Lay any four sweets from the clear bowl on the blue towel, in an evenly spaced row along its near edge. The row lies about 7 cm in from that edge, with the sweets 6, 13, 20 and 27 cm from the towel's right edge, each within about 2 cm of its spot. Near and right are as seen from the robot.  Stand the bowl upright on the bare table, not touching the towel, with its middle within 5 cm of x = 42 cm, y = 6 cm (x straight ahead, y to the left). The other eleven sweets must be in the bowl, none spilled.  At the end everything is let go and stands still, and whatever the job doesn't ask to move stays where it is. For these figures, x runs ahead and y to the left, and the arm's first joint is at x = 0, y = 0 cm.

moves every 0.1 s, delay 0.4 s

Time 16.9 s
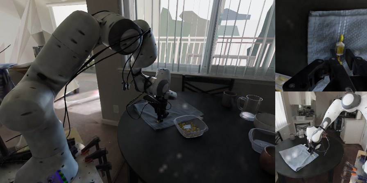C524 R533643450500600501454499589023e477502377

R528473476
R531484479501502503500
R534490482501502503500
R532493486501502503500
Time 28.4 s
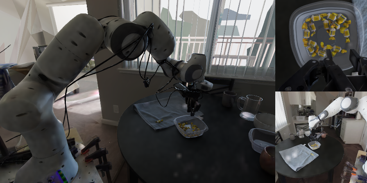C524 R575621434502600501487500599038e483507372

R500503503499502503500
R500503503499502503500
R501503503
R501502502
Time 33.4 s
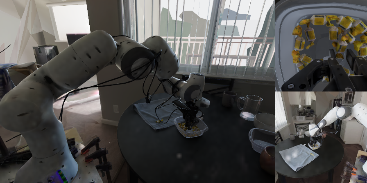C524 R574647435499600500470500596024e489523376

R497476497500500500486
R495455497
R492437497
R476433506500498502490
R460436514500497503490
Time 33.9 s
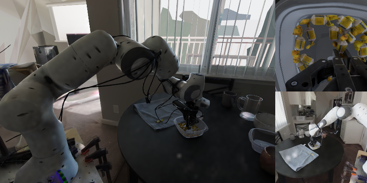C524 R575647434499600500470500596014e489521375

R448457522499497504490
R443477525499497504490
R445491524499499504490
R448499525499499503490
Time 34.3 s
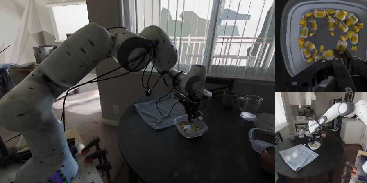C524 R575631437502600501469500595014e485513374

R452501526
R455500527500500501490
R456499527
R456498528500500500490
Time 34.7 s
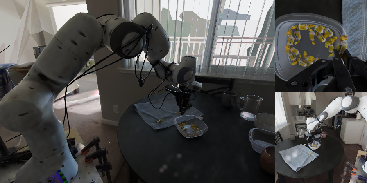C524 R561626445500600500463500593014e480505376

R458498527
R458499527500500500490
R458501526499500500490
R460503525499499500490
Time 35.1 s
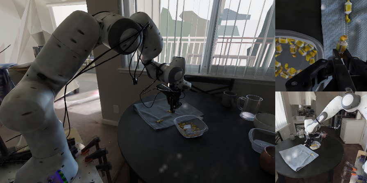C524 R549628453499600501461499592014e477503379

R464510520
R469515516499500499490
R475518511499500499490
R482518508
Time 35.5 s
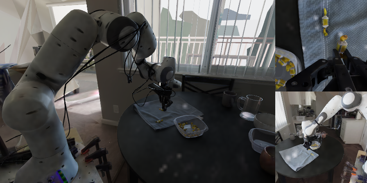C524 R537630462498600501458498591014e474502383

R489517505500500499490
R493517504500499499490
R497512502
R498512502499499499490
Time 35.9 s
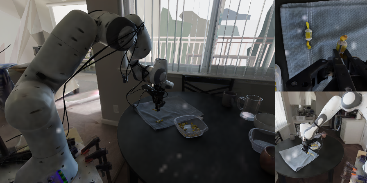C524 R528635466498600500455499589014e472503385

R499511502
R499510502500499499490
R499511503
R499511502500499500490
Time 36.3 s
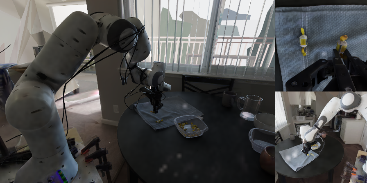C524 R526638466498600501454499589013e473504386

R499512502
R499510502
R500507502
R501504503
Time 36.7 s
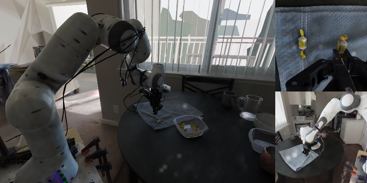C524 R525641466499600501453499588013e473505387

R501502503
R502502503
R501502503
R501502503
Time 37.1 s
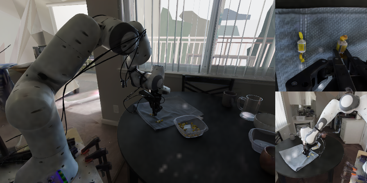C524 R525643466498600501452498588013e474506387

R501501503
R502501503
R502501502
R502501501
R501500501
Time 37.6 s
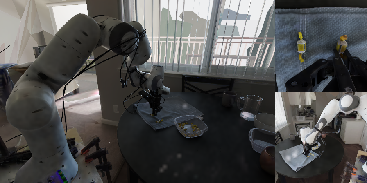C524 R525643466499600501452499588013e474506388

R501500500
hold
hold
hold
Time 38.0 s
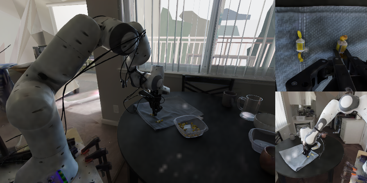C524 R525644467499600501452499588013e474507388

hold
R499500499499500500514
R498500499499500500510
R498499498499500500510
R497500497
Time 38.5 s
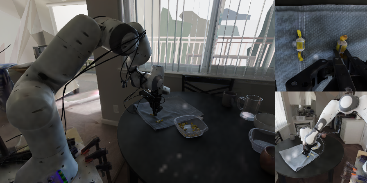C524 R525644467499600501452499588013e474507388

R498488495
R499477493
R507462485499501500515
R515450476499503500515
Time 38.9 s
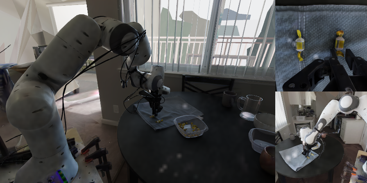C524 R525644467499600501452499588023e474507388

R523453468499504501511
R526461464500505502500
R521474466500504503500
R521483468500504503500
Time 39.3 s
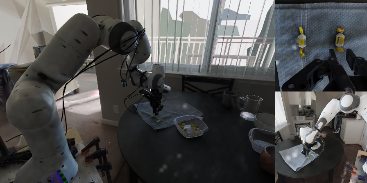C524 R529638466501600500453500588036e473504386

R522488469500503503500
R521489474500503503500
R525488473501503503500
R529487473501504502500
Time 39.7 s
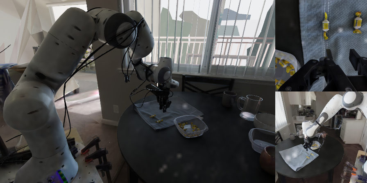C524 R539630457501600500458501591037e473500381

R527489475501503502500
R529490474500503502500
R530491474500504503500
R527492478501503503500
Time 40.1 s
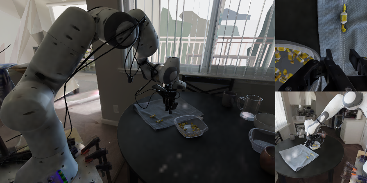C524 R548627449501600500462500593037e475500378

R528494479501503503500
R527495481501503503500
R524496483501503503500
R519497488502502503500
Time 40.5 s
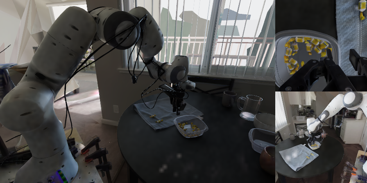C524 R558624441502600499467501594037e477500375

R515498491502503503500
R512499493502504503500
R510499494502505502500
R509498495501505502500
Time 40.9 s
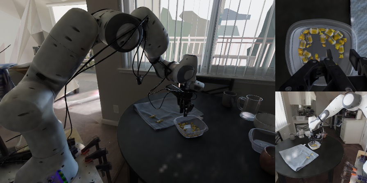C524 R566623435501600499471502596037e479502373

R507498495501505502500
R506498496501506503500
R506498496501506503500
R506498495501506502500
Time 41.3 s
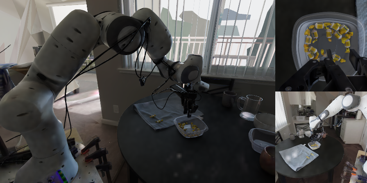C524 R569622433501600499474501596037e480503372

R505499497501505502500
R502500498502504502500
R500500500502503502500
R499500500502502502500
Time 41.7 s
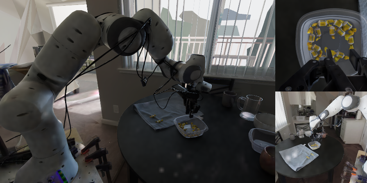C524 R572622431501600499478501598037e481504372

R499499500501502502500
R499499501501502502500
hold
hold
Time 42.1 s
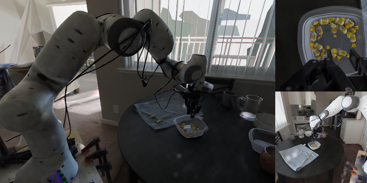C524 R573622430501600499480501598037e481505372

hold
hold
hold
hold
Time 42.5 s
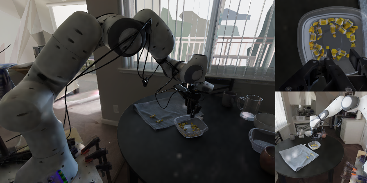C524 R573622430500600500481500598037e481505372

R500512501501500500490
R501525501500500500490
R503539501500500500492
R506548503
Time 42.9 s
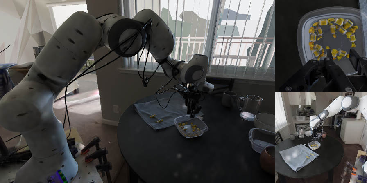C524 R573622430499600500481500598037e482506372

R508538503
R509534503501499497500
R509530502500499496500
R509524501500499496500
